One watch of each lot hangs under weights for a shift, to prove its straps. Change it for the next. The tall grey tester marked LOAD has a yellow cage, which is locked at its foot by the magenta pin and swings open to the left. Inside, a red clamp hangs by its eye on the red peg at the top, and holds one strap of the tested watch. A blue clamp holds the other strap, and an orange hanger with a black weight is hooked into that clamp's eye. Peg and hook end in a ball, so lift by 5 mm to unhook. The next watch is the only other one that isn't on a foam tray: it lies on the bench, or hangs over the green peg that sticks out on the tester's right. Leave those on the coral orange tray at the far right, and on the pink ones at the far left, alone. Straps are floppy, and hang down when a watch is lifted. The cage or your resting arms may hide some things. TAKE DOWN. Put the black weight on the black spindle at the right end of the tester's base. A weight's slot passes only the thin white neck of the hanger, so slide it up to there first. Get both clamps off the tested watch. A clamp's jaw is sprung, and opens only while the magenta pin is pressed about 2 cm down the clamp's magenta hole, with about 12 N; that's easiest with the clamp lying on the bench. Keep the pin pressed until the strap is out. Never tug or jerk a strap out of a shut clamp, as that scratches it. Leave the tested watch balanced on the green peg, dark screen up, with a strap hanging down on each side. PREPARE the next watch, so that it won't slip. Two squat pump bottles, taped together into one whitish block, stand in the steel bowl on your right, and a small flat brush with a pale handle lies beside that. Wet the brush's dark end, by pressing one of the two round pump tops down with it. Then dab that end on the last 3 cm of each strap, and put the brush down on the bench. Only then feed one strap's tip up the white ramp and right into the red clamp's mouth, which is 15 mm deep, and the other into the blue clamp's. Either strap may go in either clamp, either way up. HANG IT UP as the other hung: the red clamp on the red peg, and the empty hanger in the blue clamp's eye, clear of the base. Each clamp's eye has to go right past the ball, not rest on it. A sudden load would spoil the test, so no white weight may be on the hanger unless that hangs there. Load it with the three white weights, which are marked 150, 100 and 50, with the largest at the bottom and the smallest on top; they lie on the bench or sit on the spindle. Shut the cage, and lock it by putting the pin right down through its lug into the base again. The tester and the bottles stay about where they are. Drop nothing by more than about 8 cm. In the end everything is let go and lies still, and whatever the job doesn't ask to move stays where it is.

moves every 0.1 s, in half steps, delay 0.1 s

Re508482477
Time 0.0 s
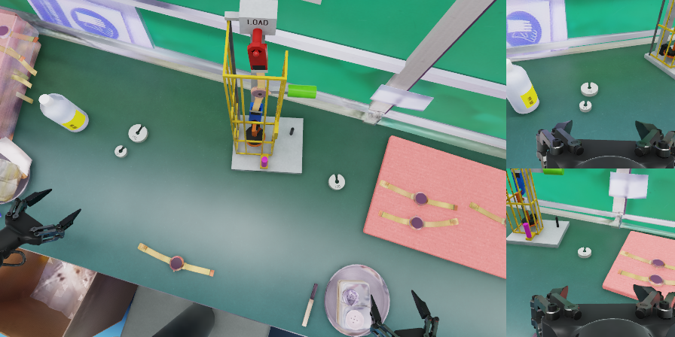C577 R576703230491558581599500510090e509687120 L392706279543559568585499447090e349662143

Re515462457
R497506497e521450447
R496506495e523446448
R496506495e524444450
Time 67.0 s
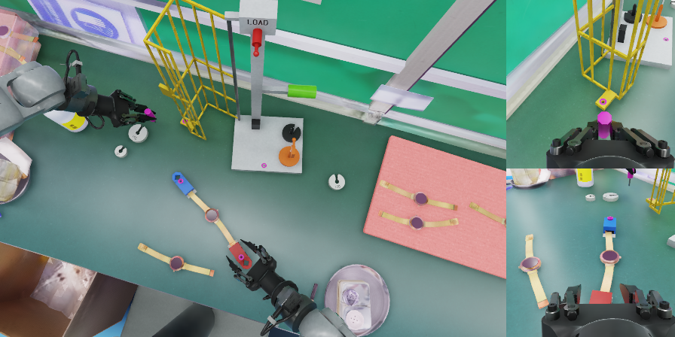C577 R487736254437558551563501577055e584634163 L433725337563576513520500402017e341624269

R489492553499466490500
R490494555499466490500
R486492554499466490500
R488494553499466490500
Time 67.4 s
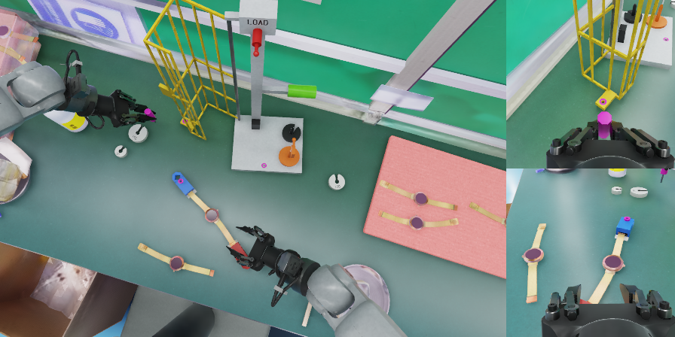C577 R486736261430564532542500591055e583639172 L433725337563576513520500402017e341624269

R490492538501480496500
R491494536501482496500
R490500524498478494500
R491496536500480494500
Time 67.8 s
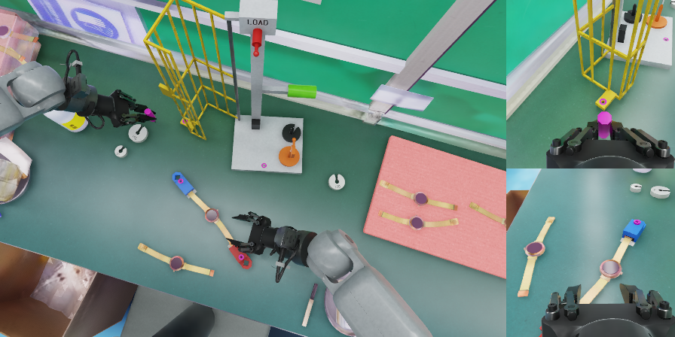C577 R484736266429568519527501596055e582643181 L433725337563576513520500402017e341624269

R492496523501488496500
R493498519501490498500
R493500512499488496500
R495500518499488496500
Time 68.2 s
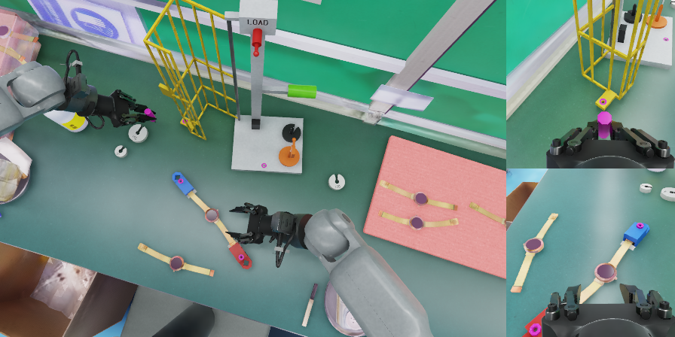C577 R483736271430570511515500599055e580645190 L433725337563576513520500402017e341624269

R494498516499488498500
R494500514499490498500
R494500514499490496500
R492500510499490496500
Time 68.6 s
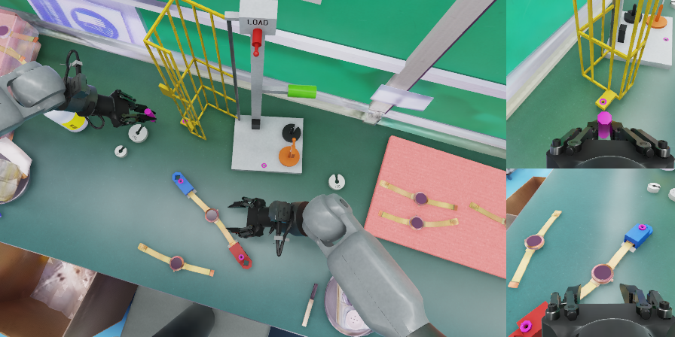C577 R482736273431572504508501600055e578645196 L433725337563576513520500402017e341624269

R496500509
R497500505
hold
hold
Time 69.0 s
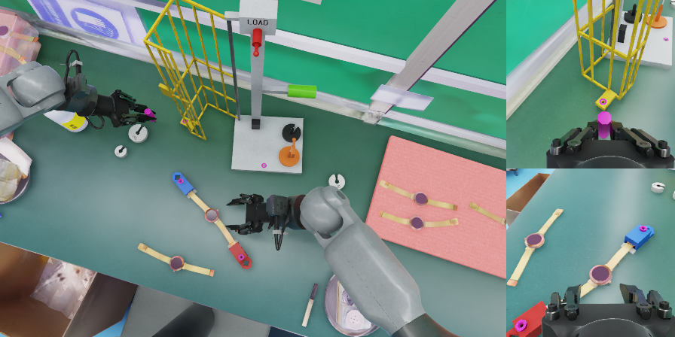C577 R482736275431573502504501600055e577646199 L433725337563576513520500402017e341624269

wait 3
R482516503500492500500
R467528507501486502500
R465522508501486502500
R470520504500492500500
R475520501500494500500
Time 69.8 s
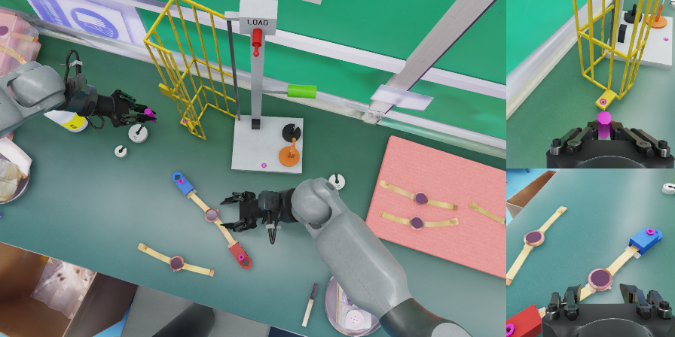C577 R478739276431573497497501600055e574649204 L433725337563576513520500402017e341624269

R477518500
R483514498
R487510497
R489510499
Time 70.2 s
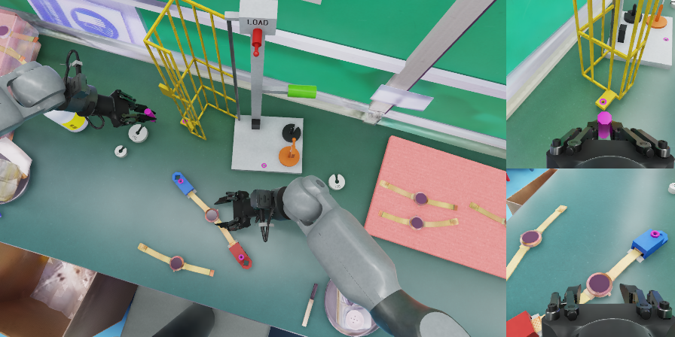C577 R473743276432573496494501600055e571651208 L433725337563576513520500402017e341624269

R491512498
R491510498
R491510498
R491510498
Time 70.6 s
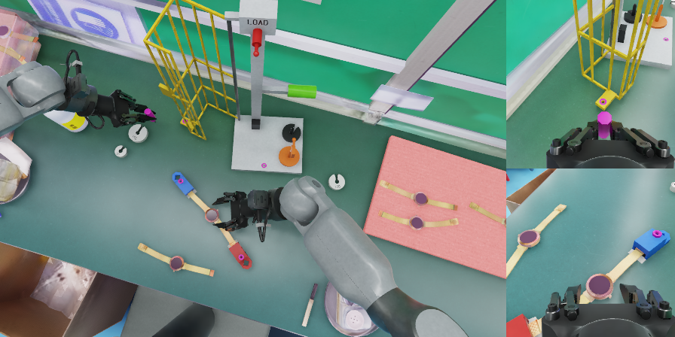C577 R472744276431573496494501600055e570652209 L433725337563576513520500402017e341624269

R491508496
R495504497
R498502499
hold
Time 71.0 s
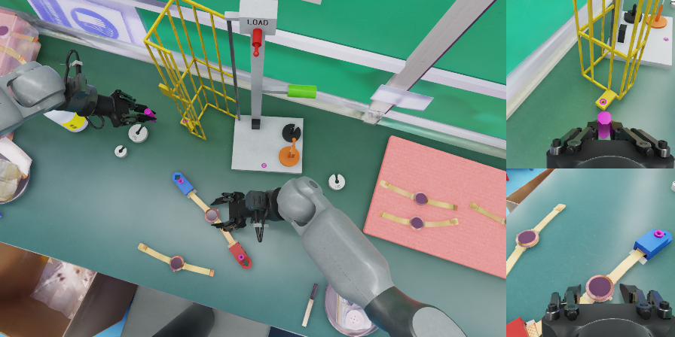C577 R471745276431573495494501600055e570653209 L433725337563576513520500402017e340624269

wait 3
R500502500500500500460 L513500472502506499490
R500500500500500500460 L526500445502508499490
R500500500500500500460 L535500430499510498490
R500500500500500500464 L537500430498510499490
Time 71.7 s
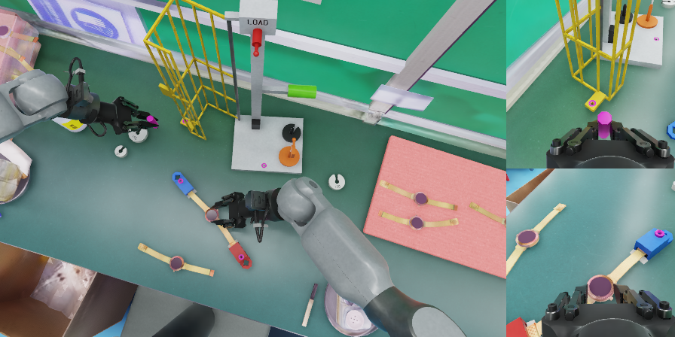C577 R471746276431573495494501600037e570653209 L436725331564576511517501401017e339624267

R500500500500500500464 L534500433500510500490
R500500500500500500464 L534500433500510500490
L535498430500510500490e488514487
L535498430500510500490e489516489
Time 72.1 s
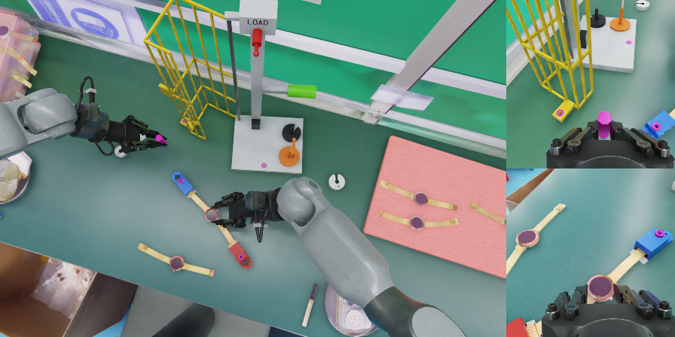C577 R471746276431573495494501600037e570653209 L442725319564576508511500401017e337624266

L537500430499508498490
L535500430500510500490
L534500428500510500490
L533502431500510500490
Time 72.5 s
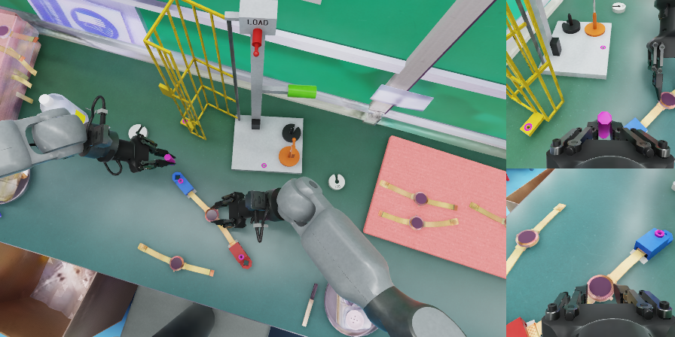C577 R471746276431573495494501600037e570653209 L449725305565576504504501400017e336626264

L532504429498510501490
L532502429498510501490
L536502428499510498490e502520499
L534502427499510498490e502522499
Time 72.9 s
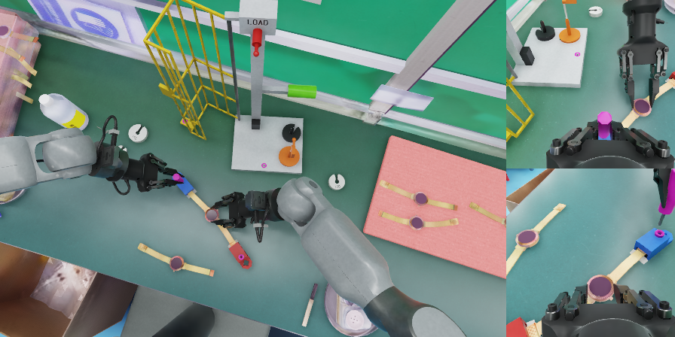C577 R471746276431573495494501600037e570653209 L455725292565576500498501400017e336627265

L534500427498510499490
L535498430500510500490
L537500430500510500490
L536500426500510500490
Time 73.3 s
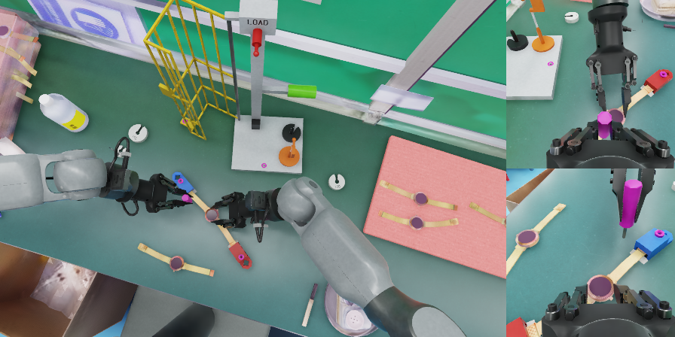C577 R471746276431573495494501600037e570653209 L460726280565576496493501400017e337629265

L532502429500510500490
L532502427498510499490
L532502429498510501490
L530502434500510500490
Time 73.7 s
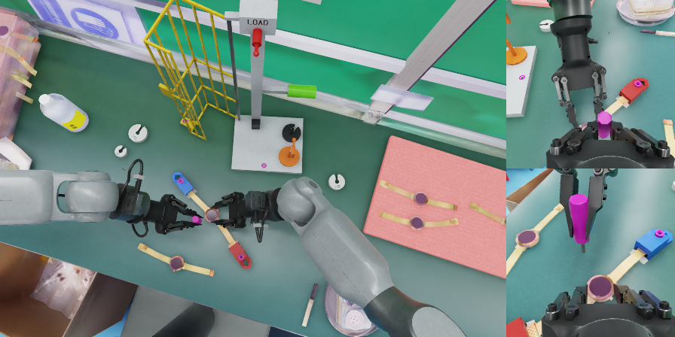C577 R471746276431573495494501600037e570653209 L468726265564576492486501401017e341632268

L521500455499506498490
L515502463498504501490
L515502465500504500490
L517498462500506500490e521494517
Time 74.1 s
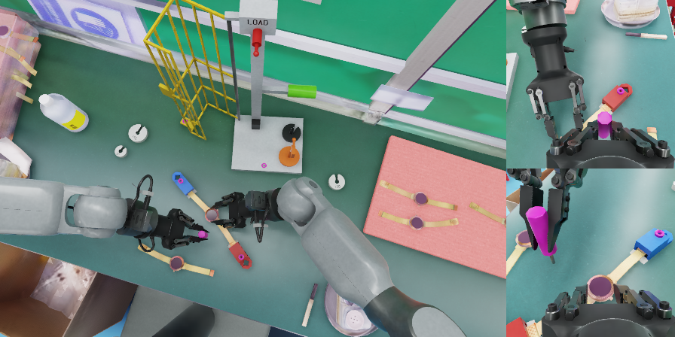C577 R471746276431573495494501600037e570653209 L472726257564576490482501402017e345634270

L511500470e521488517
L511498478500504500490
L507500481
L508498485
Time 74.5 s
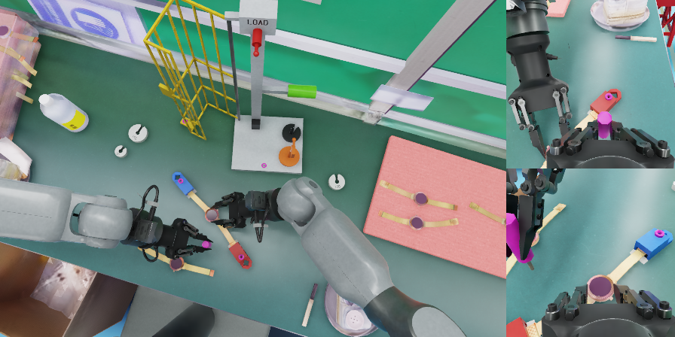C577 R471746276431573495494501600037e570653209 L474726252563576488480501402017e348634273

L506500486e516488512
L506500486500504500490e516484514
L505500488
L505500488
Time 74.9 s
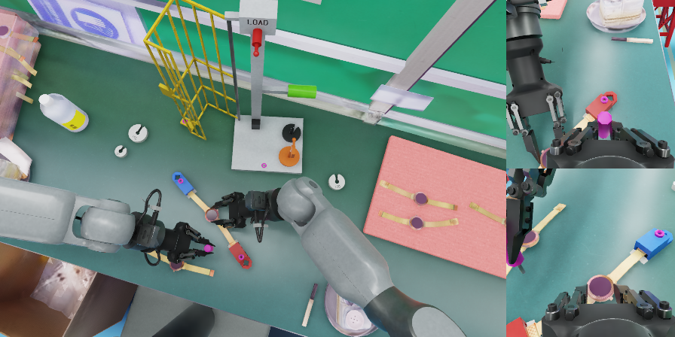C577 R471746276431573495494501600037e570653209 L475726249563576487479501402017e350632275

L504500491
L502500493e510486508
L501500496e508486508
hold
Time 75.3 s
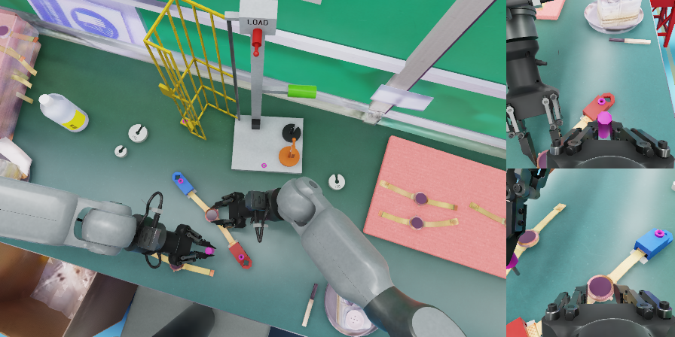C577 R471746276431573495494501600037e570653209 L476726248563576487478501402017e352632276

hold
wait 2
L529502494
L559504488
L547504489
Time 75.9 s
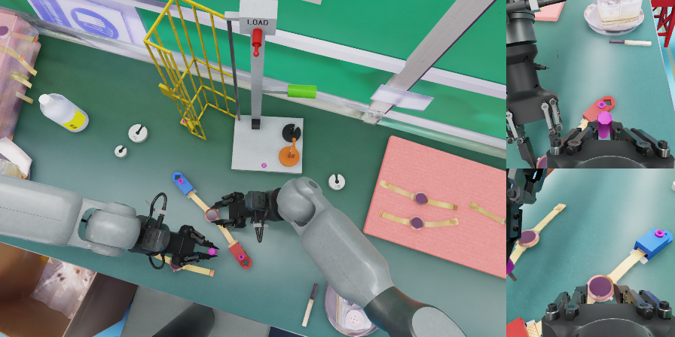C577 R471746276431573495494501600037e570653209 L478726248563577487478501402017e354632277

L546506494
L558510492498498501490e569508525
L547504491e558496524
L527514501
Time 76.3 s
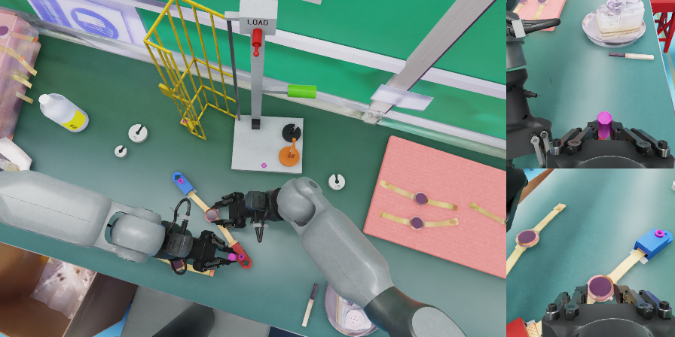C577 R471746276431573495494501600037e570653209 L491727244564576486478500402017e367636282

L525522501
L518528497
L506532500e525498508
L495532504e516492506
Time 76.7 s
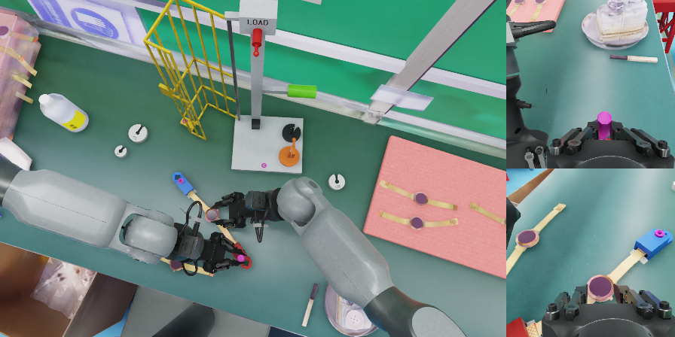C577 R471746276431573495494501600037e570653209 L495731244564576486478501402017e373637284

L486532502
L484530502
L478536504
L474540505500500506490
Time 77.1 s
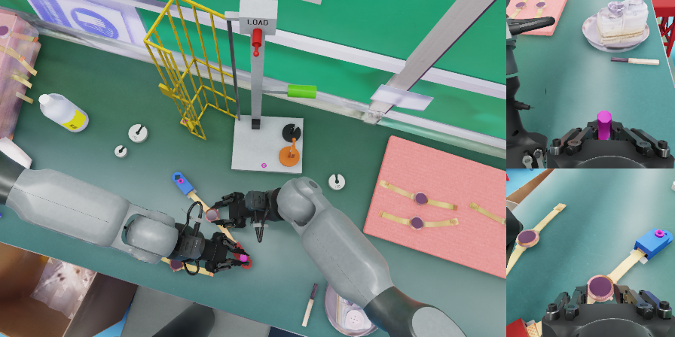C577 R471746276432573495494501600037e570653209 L496731244566574486478501402017e375636284

L472544505500500508490e507498502
L471544506500498508490e509494504
L469548506501498510490
L465550508499498513490
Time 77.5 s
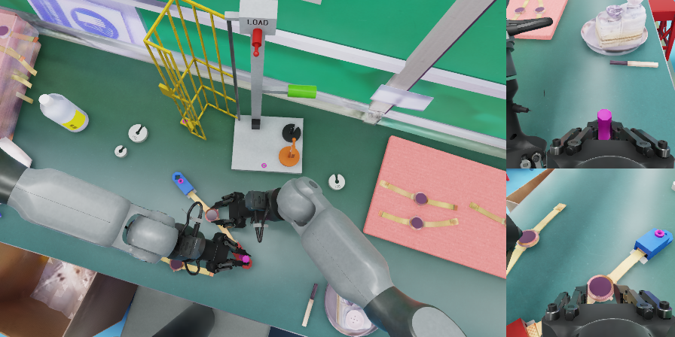C577 R470746276431573496495501600037e570653209 L496733244567573485477502403017e376635285

L481530505500498506490
L481532505500498506490
L481530505500498506490
L481526505500498506490
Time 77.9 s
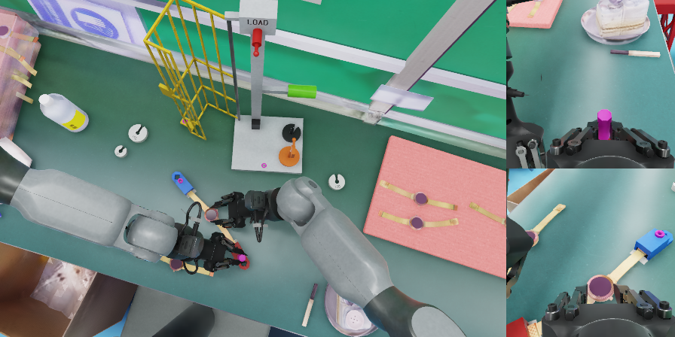C577 R470746276431573495494501600037e570653209 L495736244566574485478501403017e377636285

L481526505502500506490
L481524505502500506490
L481524505500498506490
L481524505500498506490
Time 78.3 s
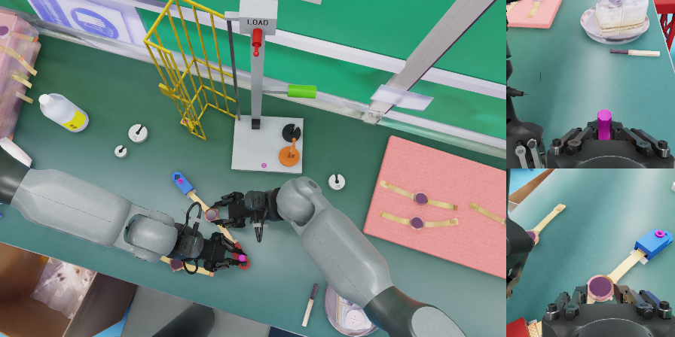C577 R470746276431573495494501600037e570653209 L495737244566574485477501403017e377636285

L481524505500498506490
L481524505500498506490
L481524505500498506490
R497500503 L481524505500498506490
R493500506 L481524505500498506490
R492500510 L481524505500498506490
R500500500 L481524505500498506490
R500500500 L481524505500498506490
L481524505500498506490
L481522505500498506490
L481522505500498506490
L481526505500498506490
L479528506500498506490
L479526506500498506490
L479526506502498508490
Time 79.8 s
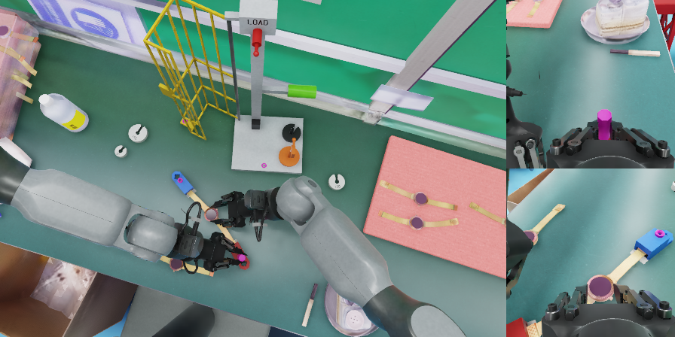C577 R470746276432573495494501600037e569653209 L495737244566574485477501403017e377636285

L479526506502498508490
L479526506500498506490
L479526506500498506490
L479526506500498508490
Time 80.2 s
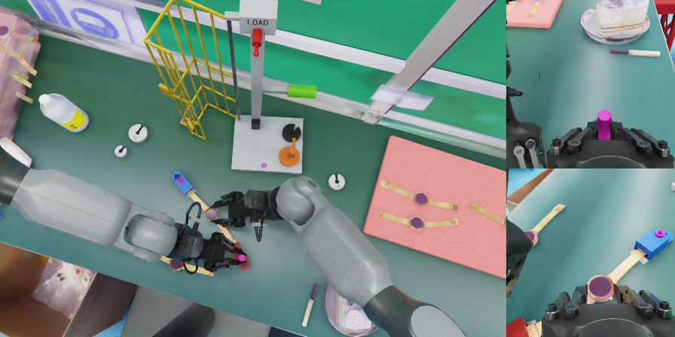C577 R470746276432573495494501600037e569653210 L495737244566574485478501403017e377636285

L479526506500498508490
L479526506502498508490
R497500503 L479526506502500508490
R495498505 L479526506500500506490
R500500500 L479526506500498506490
R500500500 L479526506500498508490
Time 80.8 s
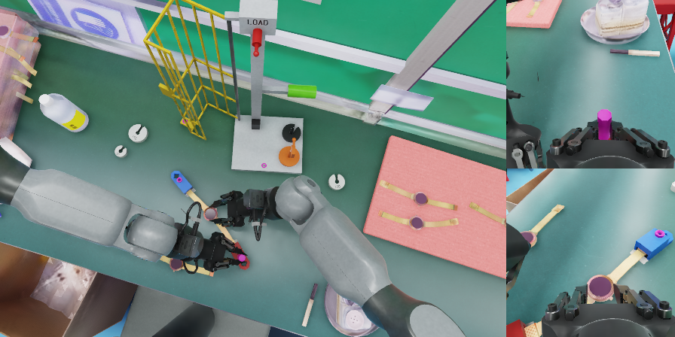C577 R470746277431573495494501600037e569653210 L495737244566574485477501403017e377636285

L479526506502498508490
L479526506502498508490
L479526506500498508490
L479526506500498506490
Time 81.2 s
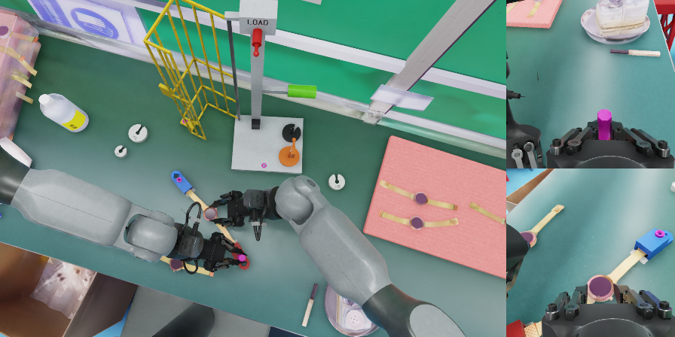C577 R470746277431573495494501600037e569653210 L495737244566574485477501403017e377636285

L479526506500498506490
R496498507 L479526506500498508490
R492496515 L479526506502500508490
R485496521 L479526506502500508490
R484494523 L479526506500498508490
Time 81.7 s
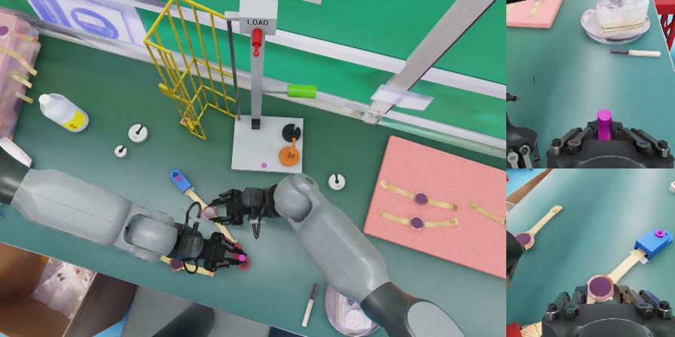C577 R469746278432573495494501600037e568653211 L495737244566574485478501403017e376636285

R479496529 L479526506500498508490
R475496532 L479526506500498506490
R472496535 L483514505502498506490
R474498534 L485504504502498508490
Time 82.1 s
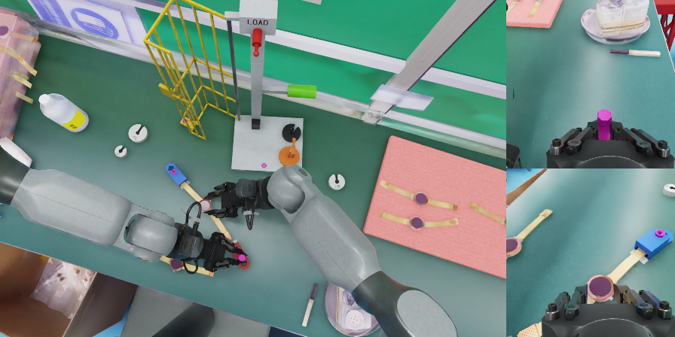C577 R465746283432573495494502600037e565654216 L495737244566574485478501403017e377636285

R483498521 L490494503500500508490
R492498508 L494490502
R499496502 L501478502
R499496502 L502468501
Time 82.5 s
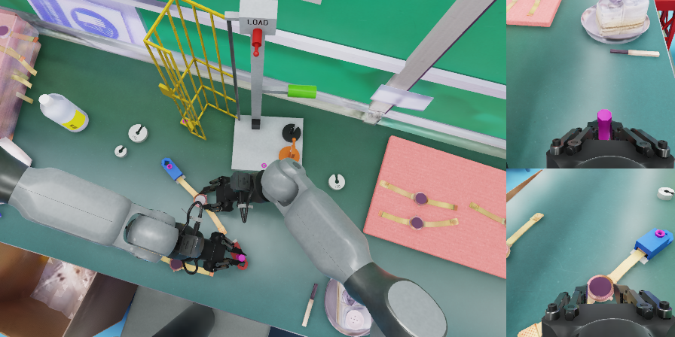C577 R462746286432573495494501600037e562655219 L494734244563576486478500403017e376634285

L481460507
L450462516
L454476513
L458488520500496500490
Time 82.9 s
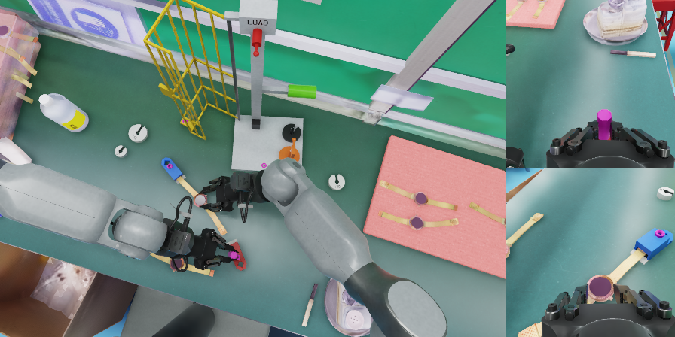C577 R462746286432573495494501600037e562655219 L489728246563576486478500402017e370628284

L449496533499492498490e446474484
L438502546500490500490
L458500530
L461500533500494500490
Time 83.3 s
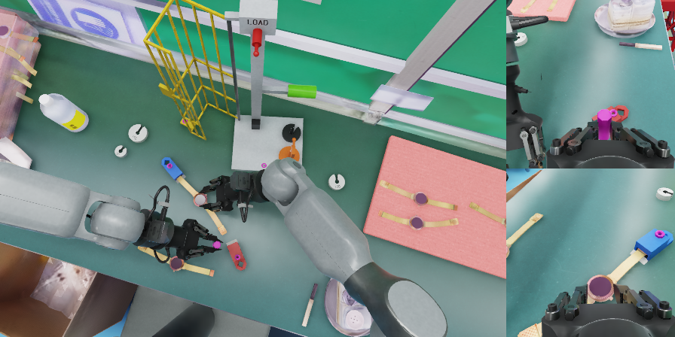C577 R462745286432573495494501600037e562655219 L479727252564576489483500401017e359624281

L453498542500492500490
L442502553501488502490
L463500539502492499490e458500474
L463502539502492499490e457504472
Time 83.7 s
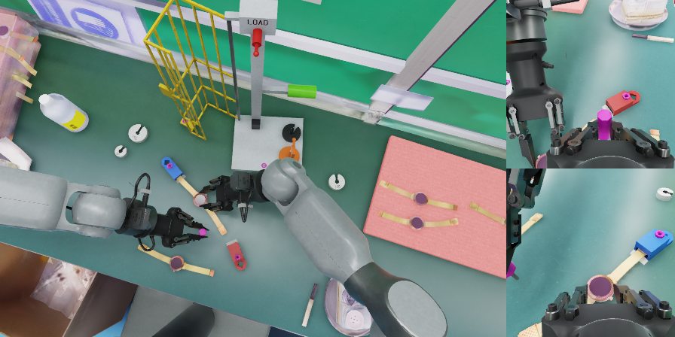C577 R462745286432573495494501600037e562655219 L470726260565576493488500401017e350621276

L454502544500490500490
L444502555501488502490
L463500539501492502490
L463500539500492500490
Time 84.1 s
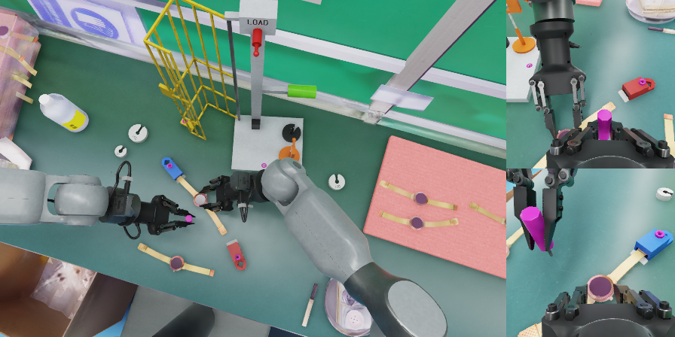C577 R462745286432573495494501600037e562655219 L462726268565576497495500400017e341620270

L452500544500492500490e457504462
L441504558501488502490e453506457
L463502539500490500490
L463502539500492500490
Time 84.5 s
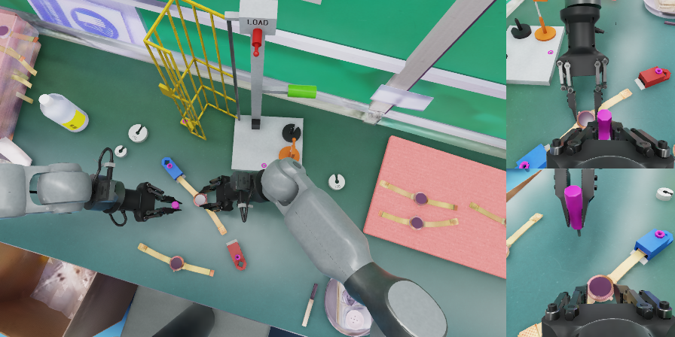C577 R462745286432573495494501600037e562655219 L453726277565576501501500400017e334620263

L452500544500492500490
L442502559502488499490
L461502540500492500490
L459502538501492502490
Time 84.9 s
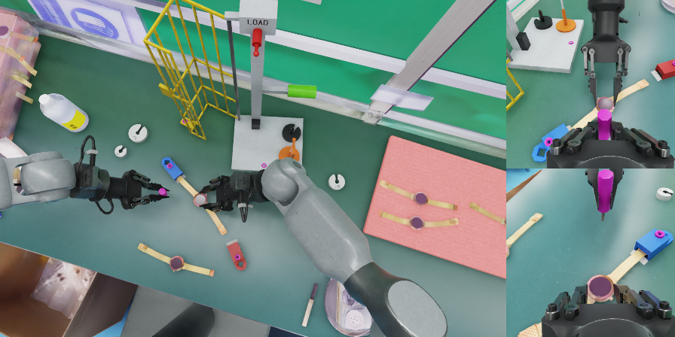C577 R462745286432573495494501600037e562655219 L445726284565576504506500400017e329619258

L452500546500490500490e477506469
L444502555500488500490e475508468
L459502540500492500490
L465500532501494502490
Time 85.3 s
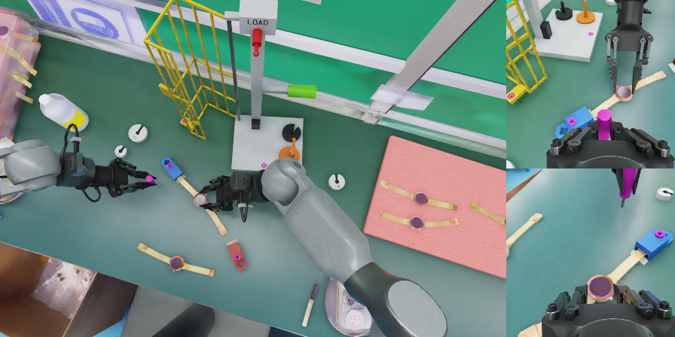C577 R462745286432573495494501600037e562655219 L436726293565576508513500401017e325620253

L469500529501494502490
L471500531502494499490
L476500525502494499490
L479500520
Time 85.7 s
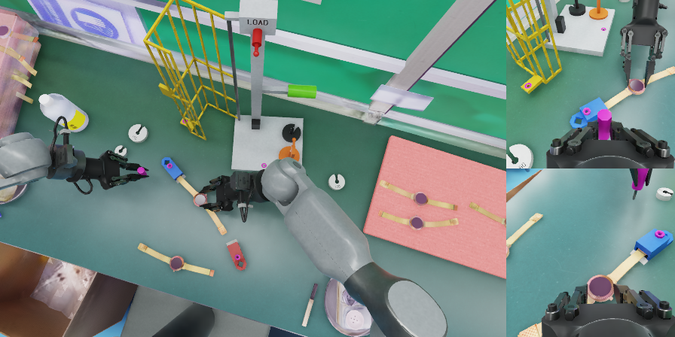C577 R462745286432573495494501600037e562655219 L430726298564576511516500401017e324620251

L484500517
L485500514500498500490
L487500514
L491498511500496500490
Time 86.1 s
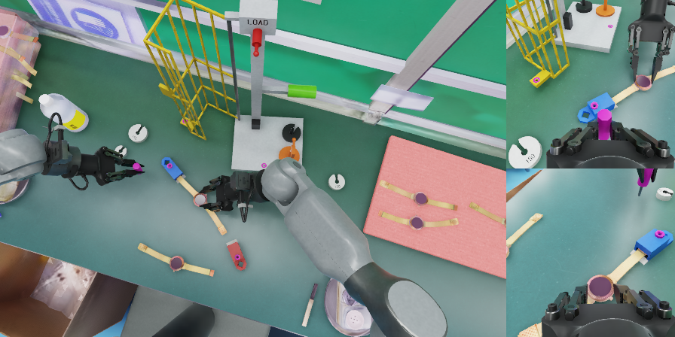C577 R462745286432573495494501600037e562655219 L427727301564576511518500402017e323620250

L491498511
L491498511
L491498511
L494498508
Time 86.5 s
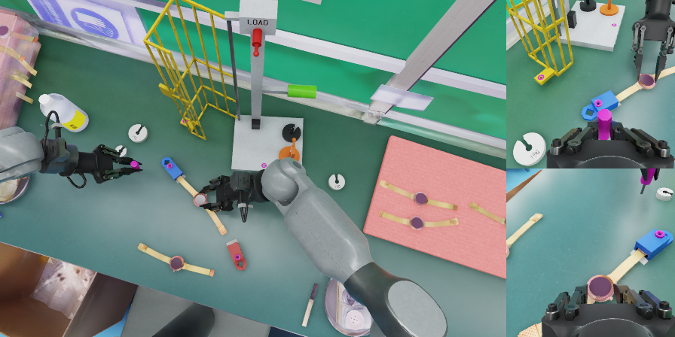C577 R462745286432573495494501600037e562655219 L426727302564576512519500402017e323620250

L497498505
hold
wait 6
L529504507501498496490
L558506515502498491490
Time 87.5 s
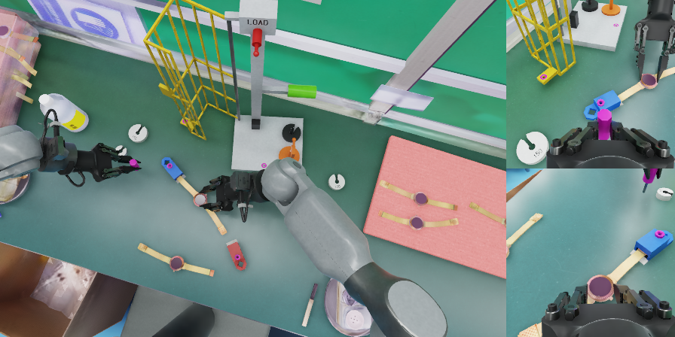C577 R462745286432573495494501600037e562655219 L426726303564576512519500402017e323619250

L545506506500502494490
L544508509503500495490
L558510513502498491490
L549508503500502494490
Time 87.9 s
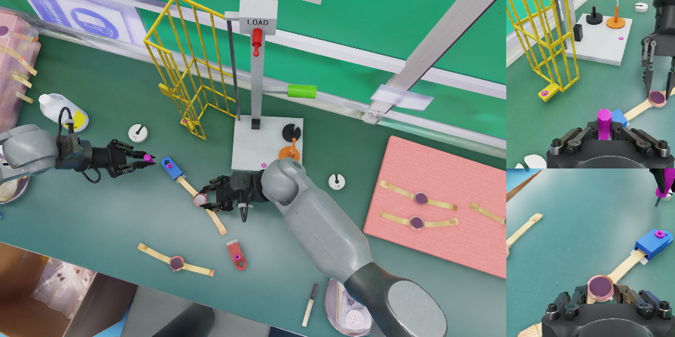C577 R462745286432573495494501600037e562655219 L437727307568572515521501402017e328621256

L526514505501500498490e514522515
L529520507501498496490e516526514
L523530500
L508534500
